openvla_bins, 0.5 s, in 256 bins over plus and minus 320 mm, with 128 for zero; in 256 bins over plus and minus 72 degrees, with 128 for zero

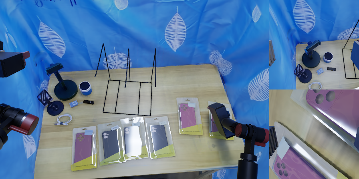R 390 126 1020, 4 -7 100, 39 92 5, 70. L -373 -109 634, 3 -37 93, 100 4 -2, 70. Camera 1005, 0 -51 -86

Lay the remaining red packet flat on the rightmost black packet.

101 105 142 116 124 159 255 128 128 128 128 128 128 255
